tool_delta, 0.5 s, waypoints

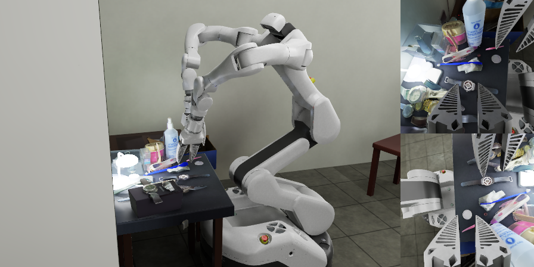R -13 765 1958, 12 98 -15, -99 10 -13, 46. L -71 781 1795, -23 94 27, 90 10 43, 52. Camera 877, 0 34 94, 100 0 0

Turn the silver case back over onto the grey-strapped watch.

R479501583486483530502 L500500500500500500502
